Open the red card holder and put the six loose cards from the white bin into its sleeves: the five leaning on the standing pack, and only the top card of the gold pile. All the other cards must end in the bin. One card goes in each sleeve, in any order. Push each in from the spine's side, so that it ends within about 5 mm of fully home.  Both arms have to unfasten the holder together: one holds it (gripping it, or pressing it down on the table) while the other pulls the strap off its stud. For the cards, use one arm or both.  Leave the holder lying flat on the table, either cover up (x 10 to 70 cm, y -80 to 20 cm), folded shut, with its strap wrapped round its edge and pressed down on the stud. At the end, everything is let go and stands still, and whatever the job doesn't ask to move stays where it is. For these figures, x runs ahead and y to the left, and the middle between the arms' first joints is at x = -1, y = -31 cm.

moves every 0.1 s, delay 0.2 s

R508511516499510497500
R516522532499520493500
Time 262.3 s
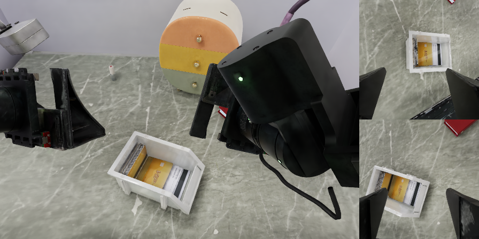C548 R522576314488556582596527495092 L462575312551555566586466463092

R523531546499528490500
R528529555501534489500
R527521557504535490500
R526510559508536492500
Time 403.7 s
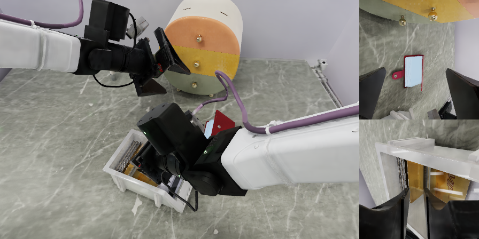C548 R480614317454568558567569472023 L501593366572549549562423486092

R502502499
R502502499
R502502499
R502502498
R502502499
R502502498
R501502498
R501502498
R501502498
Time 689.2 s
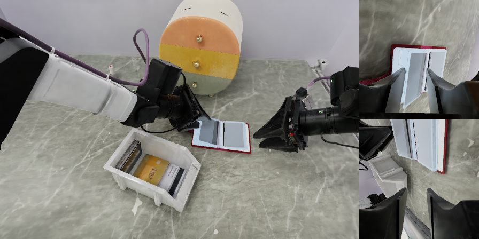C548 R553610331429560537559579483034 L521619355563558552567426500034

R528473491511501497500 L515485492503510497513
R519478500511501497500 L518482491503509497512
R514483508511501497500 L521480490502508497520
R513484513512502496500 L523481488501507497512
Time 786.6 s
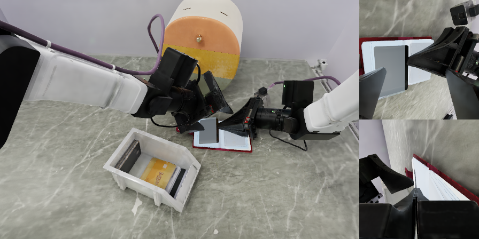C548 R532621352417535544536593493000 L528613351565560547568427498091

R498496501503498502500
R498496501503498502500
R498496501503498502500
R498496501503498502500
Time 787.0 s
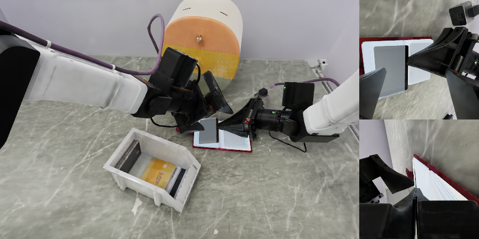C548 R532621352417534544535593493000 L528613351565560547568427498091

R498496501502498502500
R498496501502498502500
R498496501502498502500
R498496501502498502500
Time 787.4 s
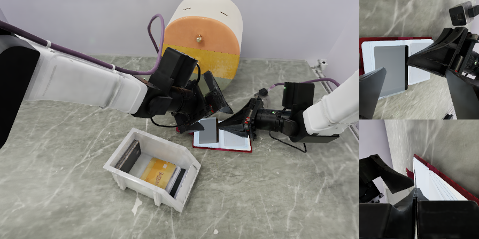C548 R532621352417534545535593493000 L528613351565560547568427498091

R498496501502498502500
R498496501503498502500
R499497500502499501500 L501493500501500499500
R500499499500500500500 L501486501502500498500
L501480502503500497500
R500499499 L501473502505500496500
R500498499 L497474502504500493500
R500498499 L493474503504500490500
L489474504505500487500
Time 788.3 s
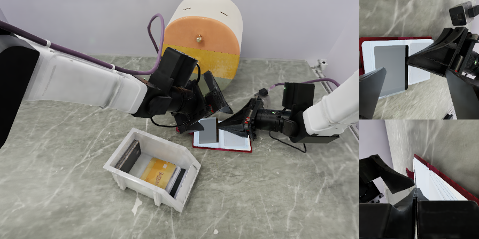C548 R531621353417534545535594493000 L528613351565560547569427498091

R500498499 L487474507505499484500
R500497499501499501500 L488473509506499483500
R500496499501499503500 L489472510506499482500
R501496499501499504500 L491469511507499481500
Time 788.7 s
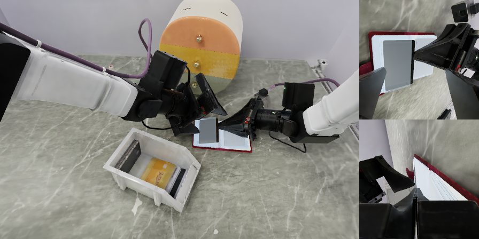C548 R531621353417534545534594493000 L523615350568558545564423501091

R501495499501499504500 L491468511508499481500
R502494499501499505500 L494471511508499484500
R502494499501498506500 L497475510508499488500
R502493499501498506500 L501479510508498491500
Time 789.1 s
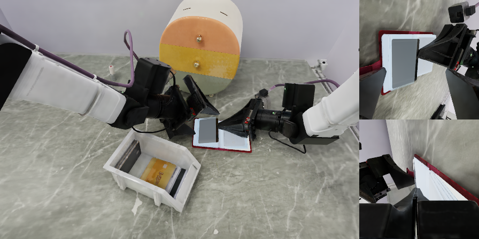C548 R531621353417533546533594492000 L520615350575550544555416501091

R503492499501498506500 L502482510508498493500
R503492499501498506500 L502484510507498493500
R503492499502498506500 L502487509507498494500
R504491499502498506500 L503491509506498494500
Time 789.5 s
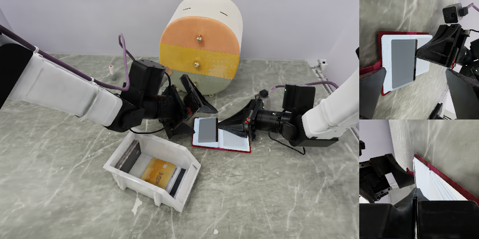C548 R531621353417531546531595492000 L520614350576547545552415500091

R504491499501498506500 L503492509506498494500
R504491499501497505500 L502492508505498495500
R504492499501497504500 L502492508505498495500
R504492499501497504500 L501492507505498496500
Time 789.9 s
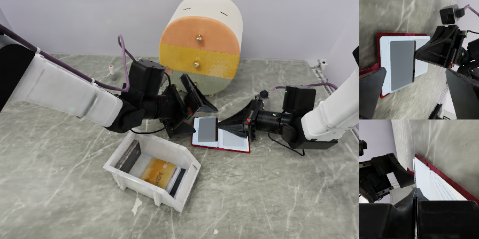C548 R531621353416529546528596493000 L520613351577545546551414499091

R504492499501497504500 L501492507505498496500
R504492499501497504500 L501492507505498496500
R503492499501497503500 L501492507505499496500
R502493498501497503500 L501492506504499497500
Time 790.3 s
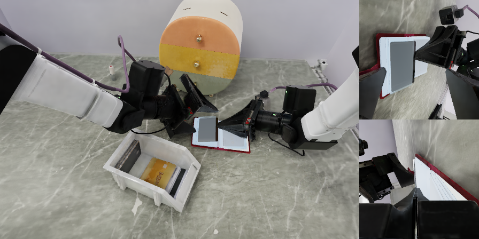C548 R531620353416528546528596493000 L520613351577544546551414499091

R501494499501498502500 L501492506504499497500
R500495500 L500493505503499498500
R500496502 L500495504
R501497504 L499497502
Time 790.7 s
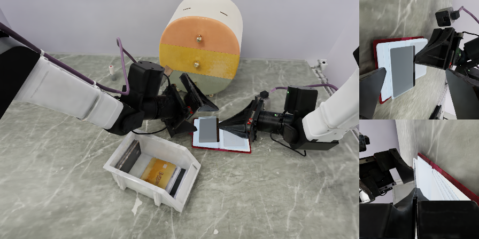C548 R531620351414526543525597493000 L521612352578541548548412497091

R501497505 L499499501
R501497505
R501497505
R501498504
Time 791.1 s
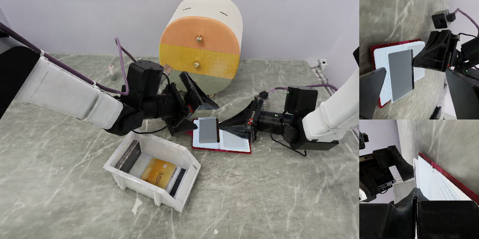C548 R531619351413525543525597493000 L521612352578540549548412496091

R501498504
R501498504
R501498504
R501498504
R501498503
R501499503
R501499503
R501499502
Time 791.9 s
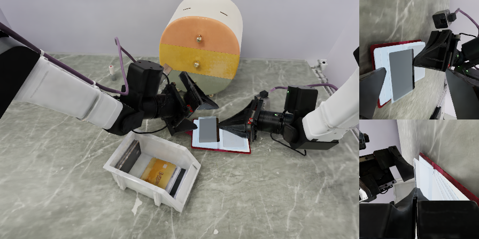C548 R531619351413525543525597493000 L521612352578540549548412496091

R501498502
R500498501
R500498501
R500498501
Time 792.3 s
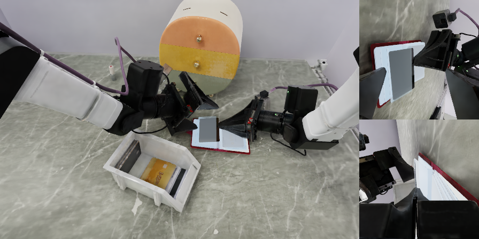C548 R531619352414526543525597493000 L521612352578540548548412496091

hold
R500498501
hold
hold
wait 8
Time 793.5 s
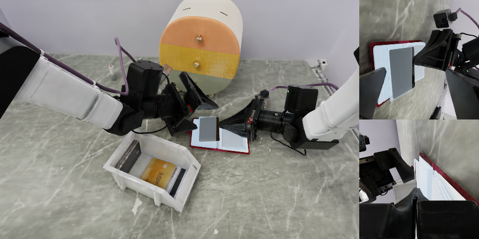C548 R531619352414526544525596494000 L521612352578540548548412496091

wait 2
L500500500
L500502500
L503502499
L506501498500501500500
L509501497
L512501496500503500500
L514501496
L515501496501503500500
L516500496501503499500
L515500497501503499500
L512501500
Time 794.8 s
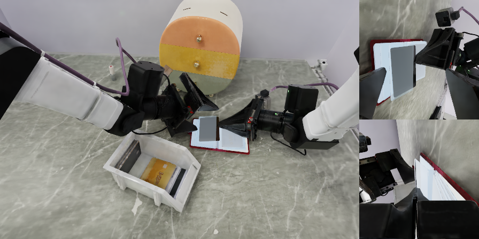C548 R531619352414525544525597494000 L521612351578541547548413497091

L510501501
R499501499 L510502501
R499501499500501500500 L510502500
R499502499 L510501500
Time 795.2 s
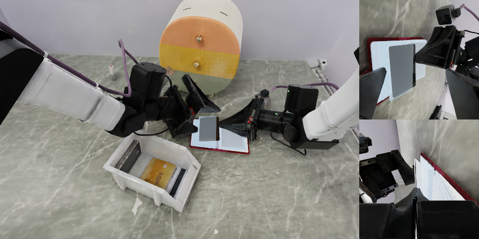C548 R531619352414525544525597494000 L522613351578542547549413497091

R499503499 L510501500
R499504499 L510501500
R499505499499503500500 L510500500
R499506499499503500500 L510500500
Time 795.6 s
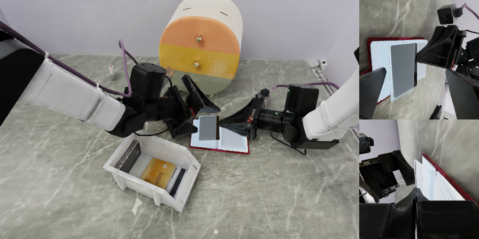C548 R531618352414525545525597495000 L522613351578542547549413497091

R499506498499503500500 L509500500
R499508496498502499500 L506501499
R499509496497502499500 L503501499
R499509496497501499500
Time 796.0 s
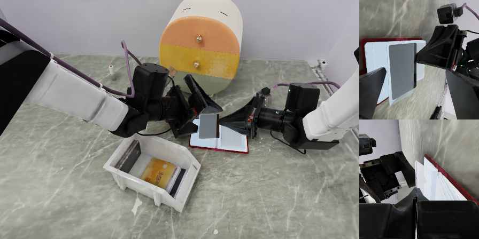C548 R532618353415524546525597496000 L524613351579540547548412495091

R499508496
R498508496
R498507496
R498505497
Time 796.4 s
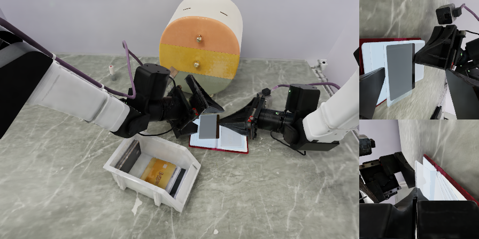C548 R532618353415524547525597495000 L524613351579540547547412495091

R499504497
R500503498
R499503498
R499503498
R500503498
R500503498
R500503498
R500503498
R500503498
R500503498
R500503499
R500501499500500500514
R500500499500500500509
R500499500500500496508
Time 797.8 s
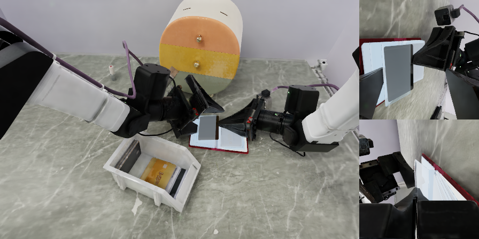C548 R531619353415525547525597494001 L524613351579540547547412495091

R500500500500500492500 L498504499
R500499501500500488500 L498504499
R500497503501500485500 L498504499
R501495506502501483500 L498504499
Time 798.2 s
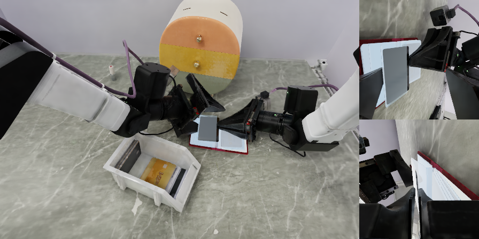C548 R531620351415529545528596491008 L525612351580539546546412494091

R502493508504501483500 L498503499
R503491509505501483506 L498502500
R503489510505501483506
R504488511506501483506
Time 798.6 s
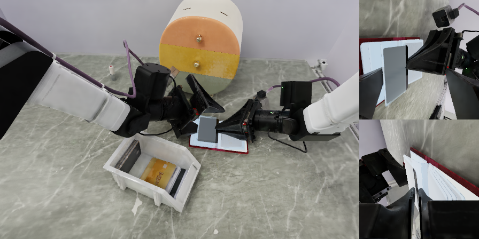C548 R530621350420542542540590487009 L525613351579540546547412495091

R505489511505501482500
R505489511506501484500
R506487513507501485500
R506486513508501487500
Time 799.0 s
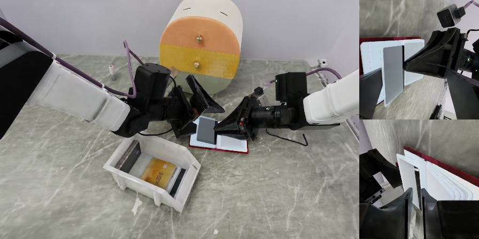C548 R530623349426554539553583484015 L525613351579540546547412495091

R507486513507501487500
R507486514507501487500
R508486514507501487500
R508486514507502487505
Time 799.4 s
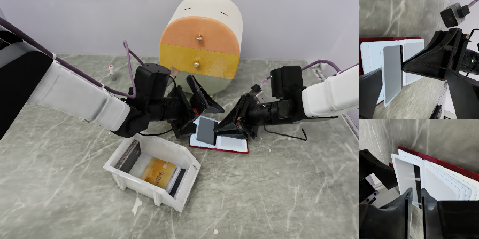C548 R530623349431562538561578484015 L525613351579540546547412495091

R509487514507502487505
R509487514507502490500
R510488514507502492500
R510487514508503494500
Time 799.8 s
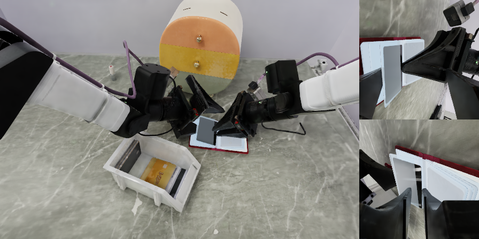C548 R529623349435567536567573485019 L525613351580540546547412495091

R510487514508503495500
R510487514508503495500
R509488513507503495500
R505490511506502497500
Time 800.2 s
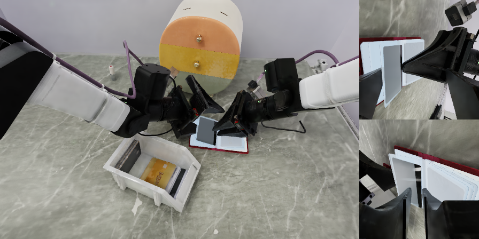C548 R530622349438569537569571486019 L525613351580540546547412495091

R501492509504501499500
R499494506503500501500
R498495504502499502500
R497496502501499503500
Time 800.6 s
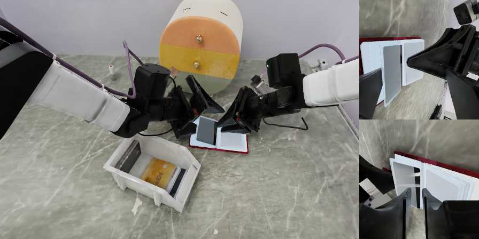C548 R532621351442570541573567487019 L525613351580540546547412495091

R497496502501499503500
R497496502501499503500
R497496501501499503500
R497497501
R498498500
R498499500
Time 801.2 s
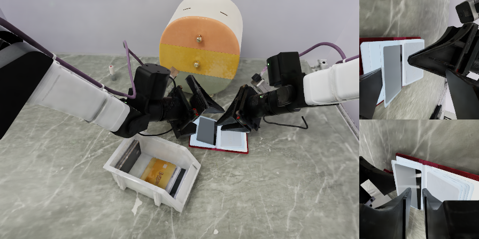C548 R532620352441569542572568488019 L525613351580540546547412495091

hold
hold
hold
hold
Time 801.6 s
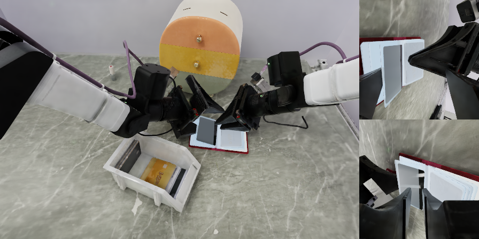C548 R531619352440568542571569489019 L525613351580540546547412495091

R504497501500502500500
R508493504501503500500
R517485497501501503500
R525476490501500506500
R526473485500498507500
R527477473499497507500
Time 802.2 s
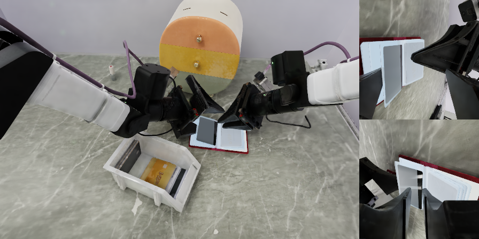C548 R535616353440566545569571488019 L525613351580540546547412495091

R524485462497495506500
R523492455495495505500
R525492454495495505500 L500498500
R527490456496495505500 L500497500
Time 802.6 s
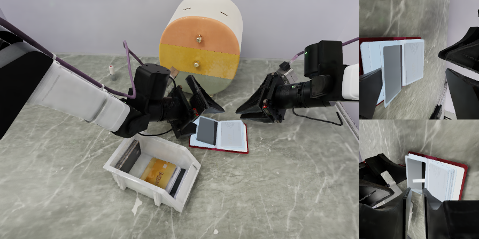C548 R545607349436560548564576490019 L525613351580540546547412495091

R526491457496495506500 L500495500
R527491460495494506500 L501494500
R527491462495494507500 L501492501501500499500
R527491465495494507500 L501491501
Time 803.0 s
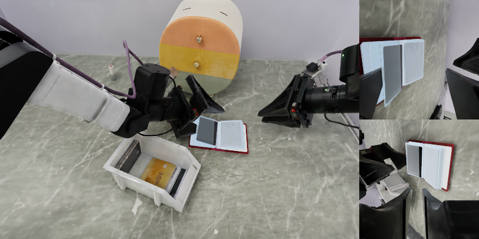C548 R556600342434556550561579491020 L525613351580540546547412495091

R516491474497494506500 L504489501
R503494481497494504500 L506487500502501498500
R492500484497494504500 L509486499503502498500
R490502487496494503500 L512485499503502497500
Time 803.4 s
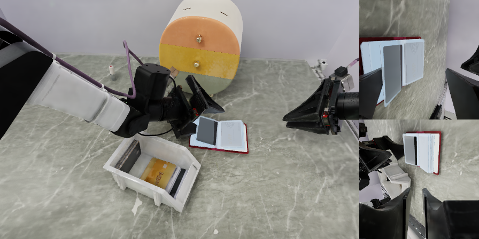C548 R566598336432555549558581490020 L524613351579540546547412495091

R491502490497495503500 L519482497502502502500
R491502491497496503500 L526479494502501506500
R492502493497497503500 L534477494501501510500
R494502495498498502500 L538474494502500512500
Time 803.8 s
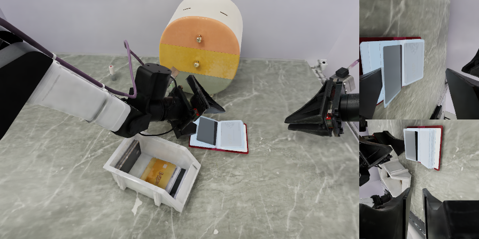C548 R565597334430554547558581491020 L526613350578543545550413496091

R497503497 L539473500504500512500
R499503499 L539474506506499511500
R500503500 L539484508506499509500
R500503500 L539500507504499509500
